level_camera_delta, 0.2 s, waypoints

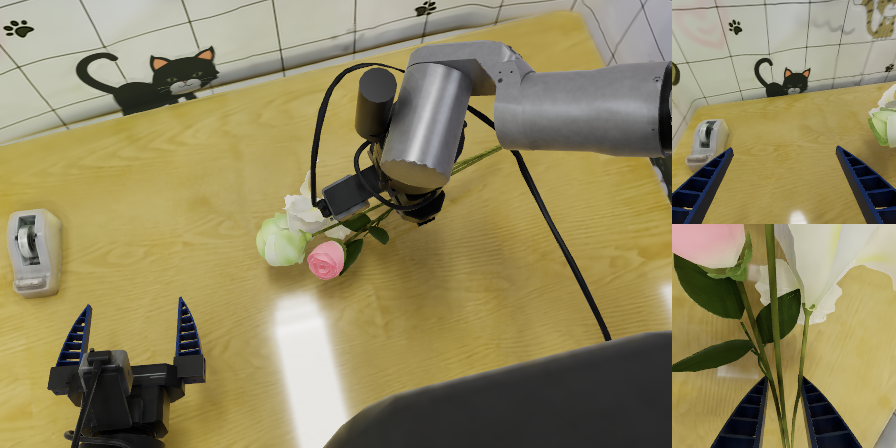R 83 844 345, -5 99 10, -43 -11 90, 29. L -233 779 171, -8 25 96, 100 0 9, 102. Camera 928, 0 94 34, 100 0 0

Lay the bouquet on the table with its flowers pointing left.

R487499489500502500471 L489488490
